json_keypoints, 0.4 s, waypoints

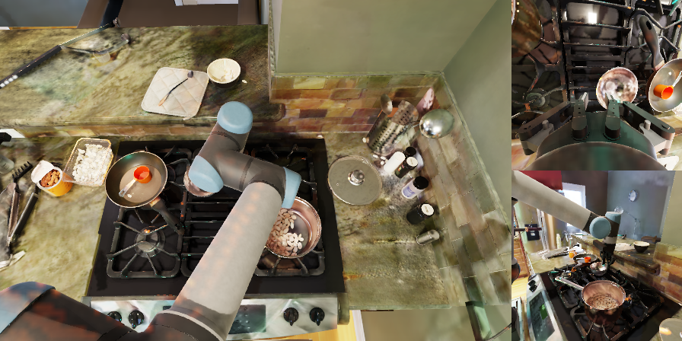R 564 -35 158, 3 20 -98, -1 98 20, 36. Camera 182 -134 915, 46 0 -89, -1 -100 0
{"arm": {"points": [560.4, -59.1, 275.7, 564.6, -62.3, 152.6, 564.3, -7.6, 163.8]}}

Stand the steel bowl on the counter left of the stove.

{"arm": {"points": [563.7, -49.2, 214.3, 567.0, -48.1, 91.1, 566.8, 6.3, 104.3]}}
